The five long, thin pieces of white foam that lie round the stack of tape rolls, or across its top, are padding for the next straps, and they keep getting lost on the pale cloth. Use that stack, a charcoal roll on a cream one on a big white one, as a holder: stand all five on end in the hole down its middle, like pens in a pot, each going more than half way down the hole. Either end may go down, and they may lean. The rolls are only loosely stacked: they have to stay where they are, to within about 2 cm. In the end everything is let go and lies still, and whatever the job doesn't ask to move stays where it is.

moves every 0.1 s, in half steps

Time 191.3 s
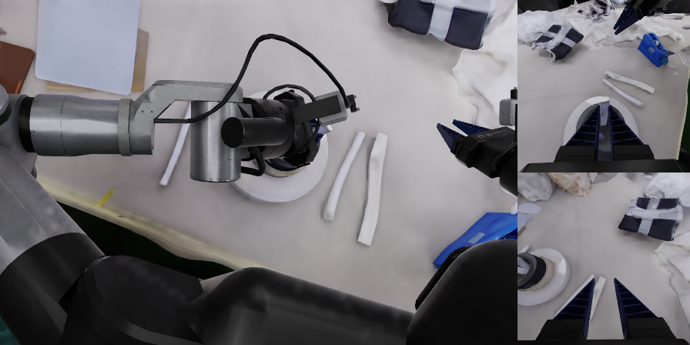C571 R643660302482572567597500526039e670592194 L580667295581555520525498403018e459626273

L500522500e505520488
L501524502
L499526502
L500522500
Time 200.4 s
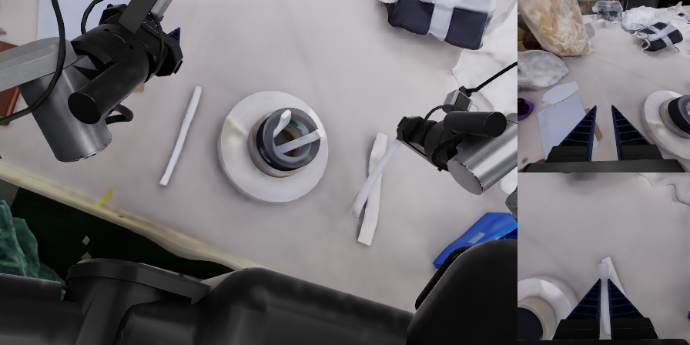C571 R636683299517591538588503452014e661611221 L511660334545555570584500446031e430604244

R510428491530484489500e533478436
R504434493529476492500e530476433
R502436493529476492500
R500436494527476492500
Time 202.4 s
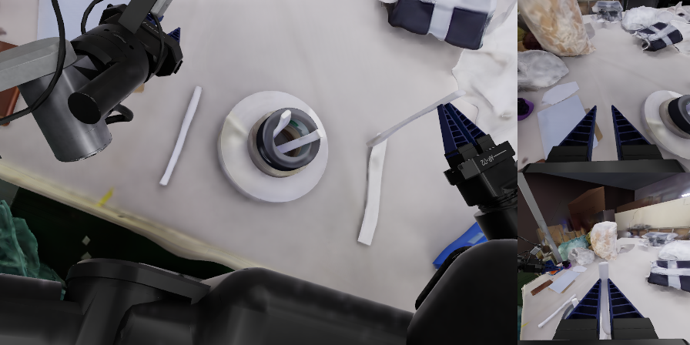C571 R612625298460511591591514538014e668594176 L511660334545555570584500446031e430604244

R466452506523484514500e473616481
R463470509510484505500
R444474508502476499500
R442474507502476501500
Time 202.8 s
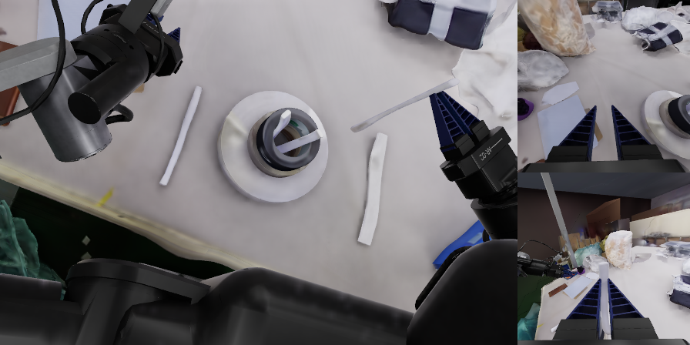C571 R600617299445499583582515555014e666608179 L511660334545555570584500446031e430604244

R440484507502476499500
R432490510500474500500e510496564
R438492510500476500500e510494562
R438506508500476500500
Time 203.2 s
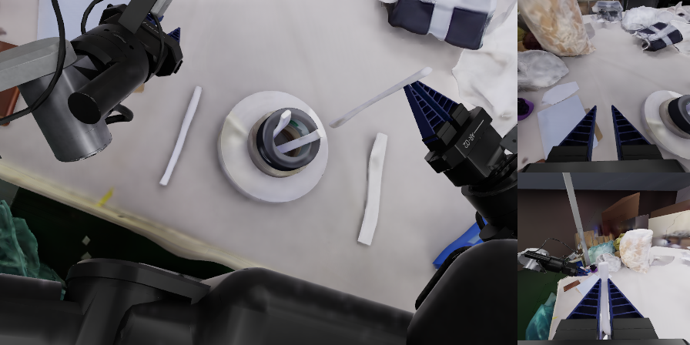C571 R587616301431499572571515569014e667609190 L511660334545555570584500446031e430604244

R438516508500474500500
R444516508500476500500
R471508507502488499500
R483514505502490501500
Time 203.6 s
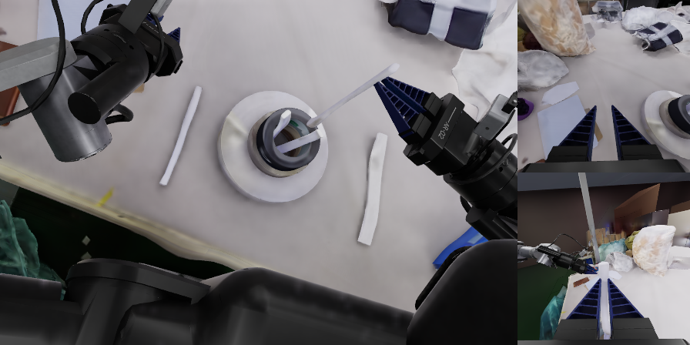C571 R578619302421499562561515578014e666613199 L511660334545555570584500446031e430604244

R484524503501488502500
R487524504500488500500e492516521
R488518503500490500500e493510519
R491514505500494500500
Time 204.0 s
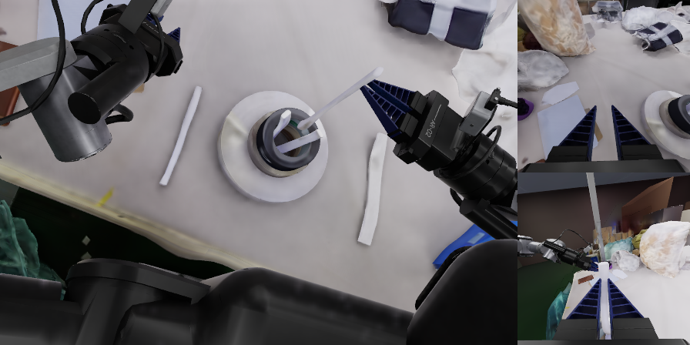C571 R575623302417499556555515582014e664617203 L511660334545555570584500446031e430604244

R492512502500494500500
R492512502500494500500
R492512502500494500500
R492512502502494499500
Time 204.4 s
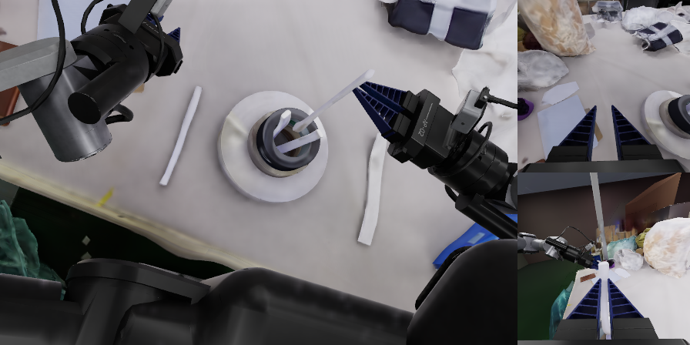C571 R574626302415499552551515585014e663619205 L511660334545555570584500446031e430604244

R495506504
hold
hold
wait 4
R503506489495496497500
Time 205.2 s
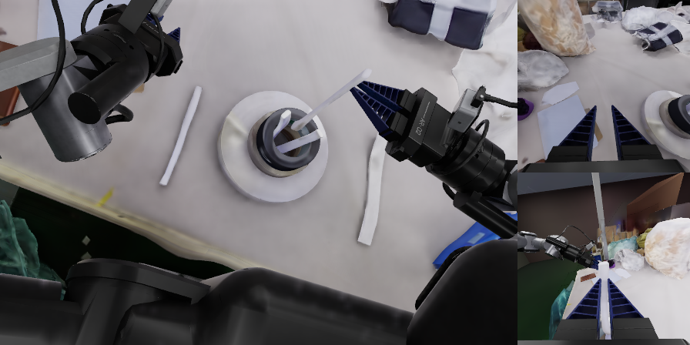C571 R573627302414499551550515585014e662620205 L511660334545555570584500446031e430604244

R508510479492494494500
R508536491495498497500
R501560504
R500564506
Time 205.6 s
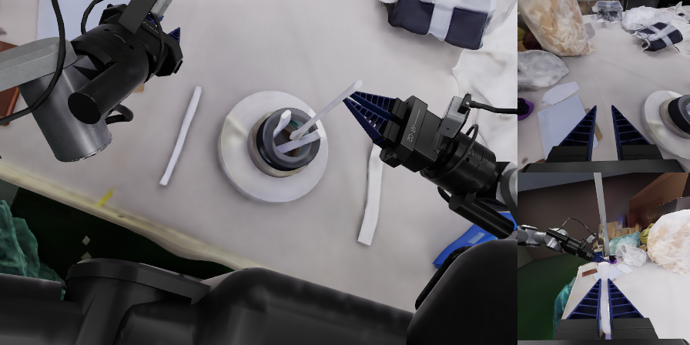C571 R574635301413502549549516586014e661622205 L511660334545555570584500446031e430604244

R502562508
R503568510
R502552508
R502548506
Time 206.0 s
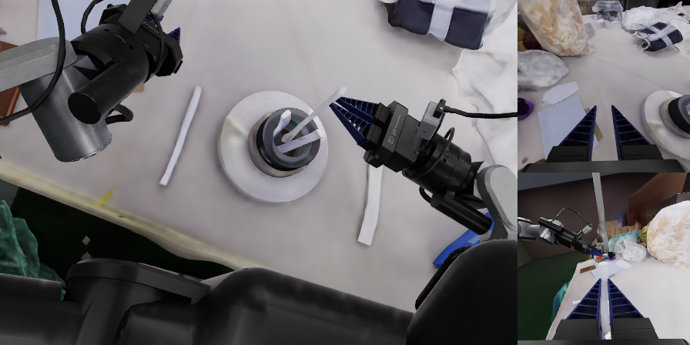C571 R574646302413502549549516586014e657629206 L511660334545555570584500446031e430604244

R502552506
R502554506
R503530503
R502524501
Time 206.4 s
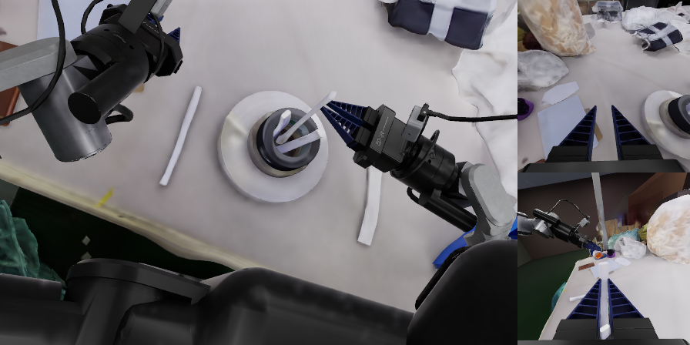C571 R574653303413502549549516586014e654633206 L511660334545555570584500446031e430604244

R501526504
R501528504
R501522502
R502518499
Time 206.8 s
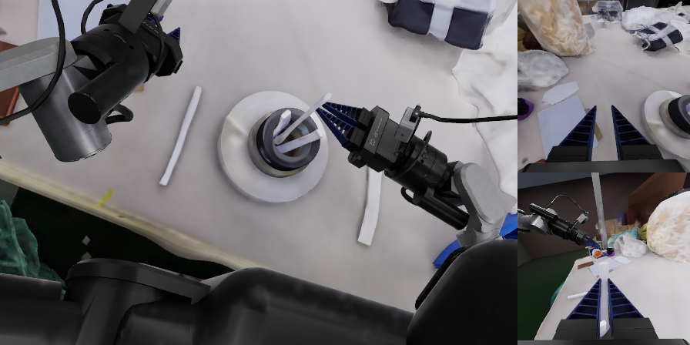C571 R574658304413502549549516586014e651635207 L511660334545555570584500446031e430604244

R502518499
R501518502
R501518502
R502514501
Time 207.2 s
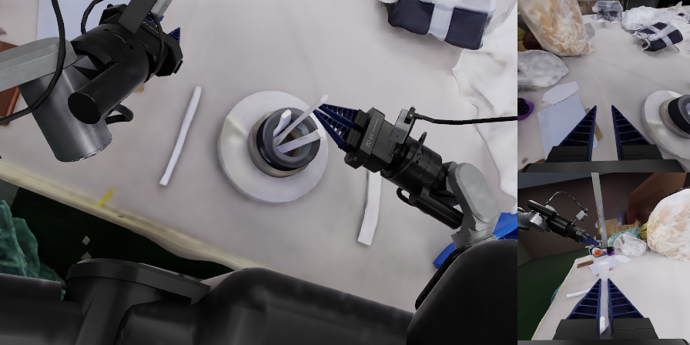C571 R574661304413502549549516586014e650637208 L511660334545555570584500446031e430604244

R502508501
hold
hold
hold
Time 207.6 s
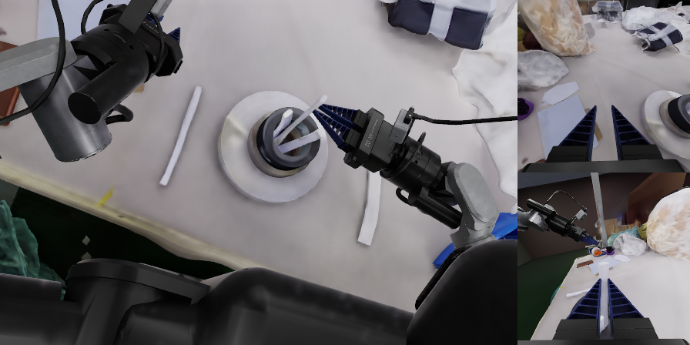C571 R574662304413502549549516586014e650637208 L511660334545555570584500446031e430604245

R500500500500500500519 L508518491486496508511
R500500500500500500519 L513536481474492518511
R523486487499502498511 L519532480474496518506
R546474474499506496500 L520528482475496514500
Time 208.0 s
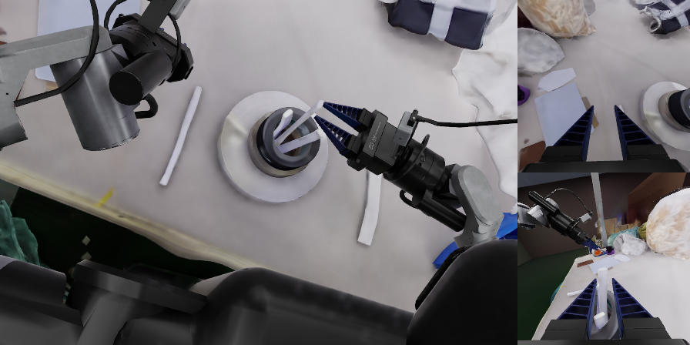C571 R577660303413503550550516585031e652635205 L512666330535571561587500451042e434604255

R552470472499508496500 L514524490481496512500
R550470473498516494500 L519528486477496513500
R558470477497528490500 L520536482469494515500
R536480481498518494500 L516520491482496509500
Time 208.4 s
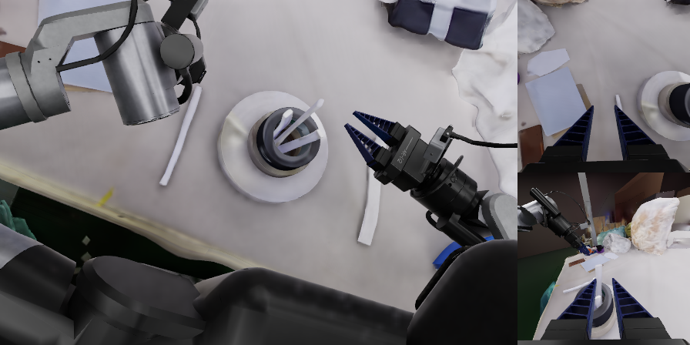C571 R588655298421508561562514577031e659627192 L515673327525584548589500454042e442609265

R535478484498518494500 L514520490482496509500
R556474486495528491500 L515534479471494515500
R538482487496518493500 L516522489480498510500
R537484491496518493500 L514520492482496509500
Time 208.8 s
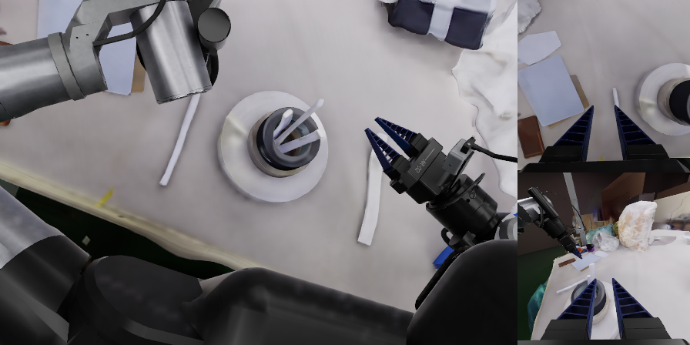C571 R598651296433514573574512566031e663619183 L518678324516592535590500457042e450613273

R560480497495528491500 L513532481471494515500
R540484494496518493500 L515522487479496508500
R538488501494518493500 L512522490479496508500
R559488510493528492500 L515534479470494513500
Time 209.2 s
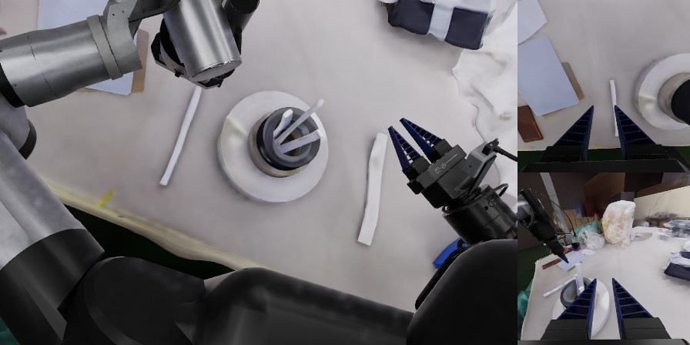C571 R609649297447521583585509552031e666609179 L520683320507598517592500461042e460617279

R541490505496518495500 L515524487479496508500
R538494508494518495500 L511524488479494508500
R558494518491528492500 L513534481470492513500
R535494513494518493500 L513524486479496508500e543488525
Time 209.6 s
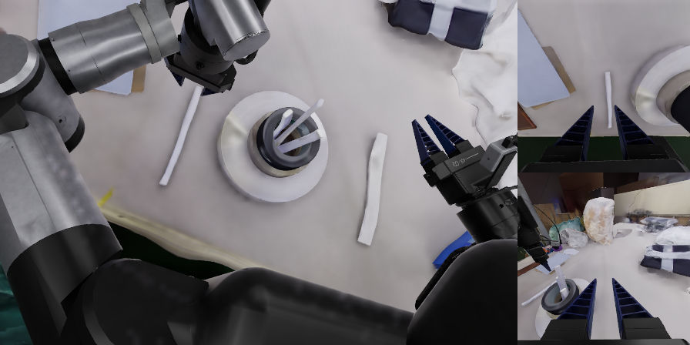C571 R619648299462526589592507537031e668600179 L523689317501600501593500464042e470619284

R533498520494518495500 L508524491479496508500e543482525
R551504531492528494500 L507536488470494513500
R533500521494518495500 L509528489479496508500
R530504523493518496500 L504528493479494508500
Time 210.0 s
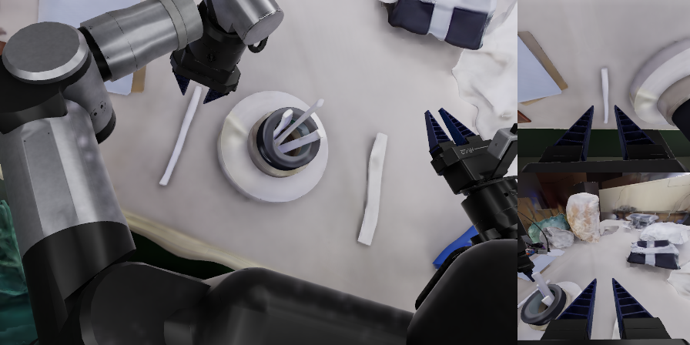C571 R628648304479532592598505521031e670594186 L525695315494599484595500467042e481618288

R548510536490528495500 L505536490468492512500e591494517
R529502527494516495500e501508525 L506528492478494509500e567488514
R522506525495514497500 L494508508497496505500
R529512529493522498500
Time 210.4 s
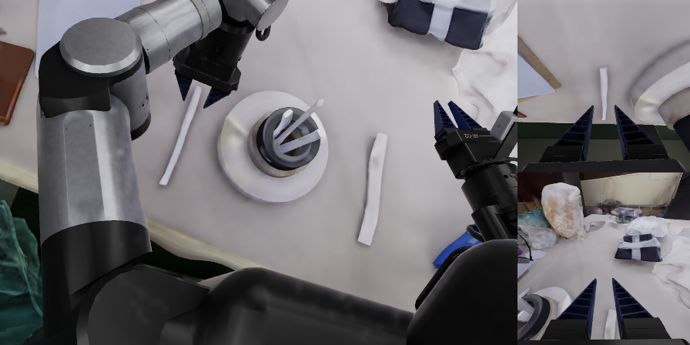C571 R635651310494538592600503505031e670595192 L525699313491596472596501470042e491617290

R526510532495520497500
R512506519498510499500
R510510514498510499500
R510514514496510499500 Le498484507
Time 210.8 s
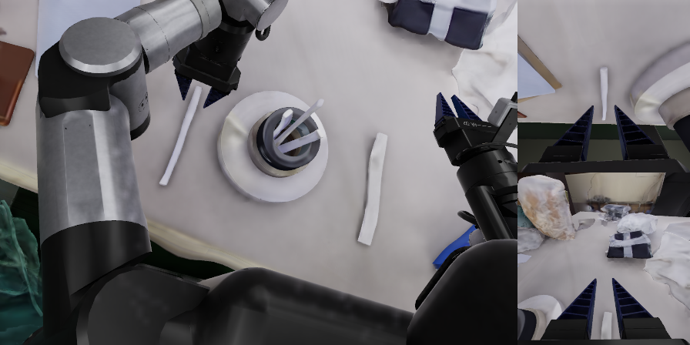C571 R639653314504541591600501496031e669600197 L526699313491596472596500470042e491617290

R508512512496510501500 Le498482507
R510508512498508499500 L495498504
R505508509498506499500
R505506509498506501500
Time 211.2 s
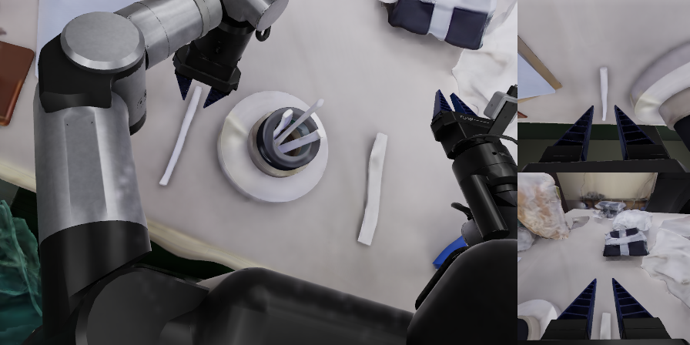C571 R640655316509543590599501490031e669603201 L525699313491596472595501470042e491615290

R504508507498506501500
R506508507498506499500
R504506507
R501502504 Le501486504
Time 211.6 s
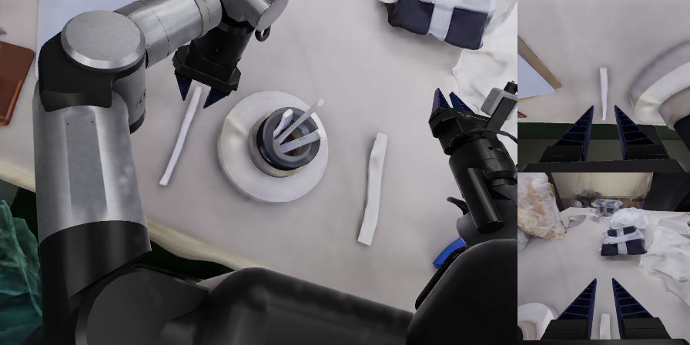C571 R642657317512544589599500487031e668605203 L526699313491596472595500470042e491615291

Le501486504
hold
hold
hold
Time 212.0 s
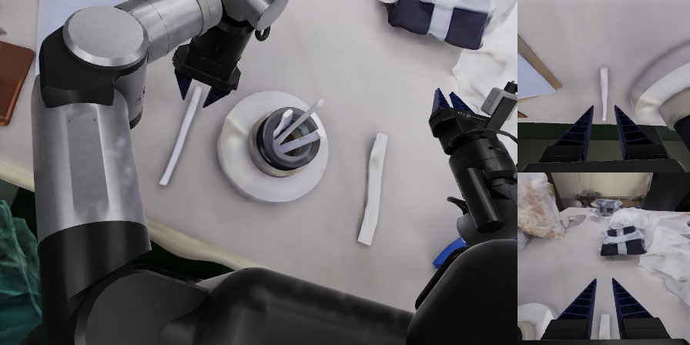C571 R642657317512544589599500487031e668605203 L525699313491596472595501470042e491613291

hold
hold
hold
hold
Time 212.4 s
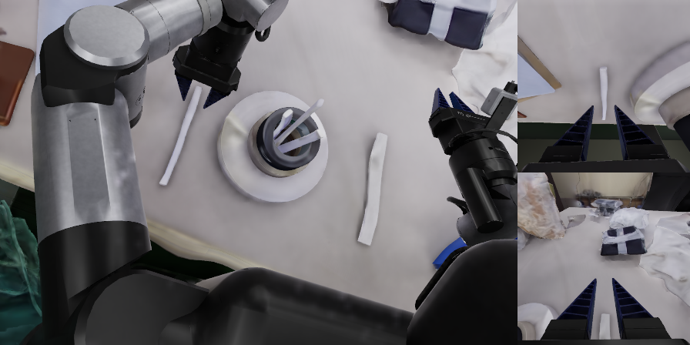C571 R642657317512544589599500487031e668605203 L525699313491596472595501470042e491613291

hold
L501522502
L501540504
L501544502
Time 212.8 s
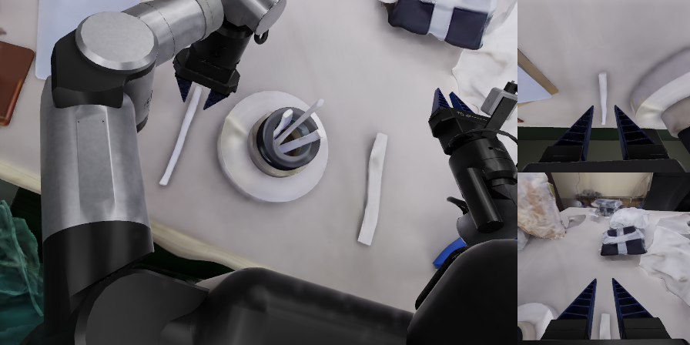C571 R642657317512544589599500487031e668605203 L526703314491596472595500470042e493615291

L499534502
L498526501
L496518501
L498514501
